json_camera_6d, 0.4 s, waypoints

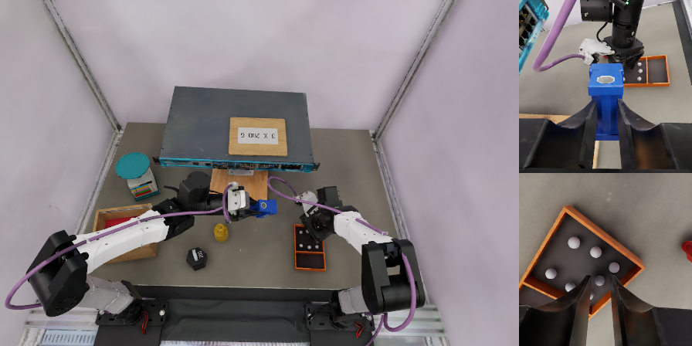R 191 214 996, -22 28 93, 81 -47 33, 23. L -9 99 823, 96 4 27, 6 94 -34, 22. Camera 964, 3 -57 -82
{"right": {"position": [0.191, 0.214, 0.996], "rotation": [-0.536, -0.835, 0.123, 0.815, -0.474, 0.334], "gripper": 0.023}, "left": {"position": [-0.009, 0.099, 0.823], "rotation": [0.264, -0.340, -0.903, 0.059, 0.940, -0.337], "gripper": 0.022}}

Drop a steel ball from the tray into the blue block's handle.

{"right": {"position": [0.192, 0.219, 0.999], "rotation": [-0.538, -0.829, 0.151, 0.814, -0.465, 0.347], "gripper": 0.022}, "left": {"position": [-0.009, 0.099, 0.823], "rotation": [0.264, -0.340, -0.903, 0.059, 0.940, -0.336], "gripper": 0.000}}
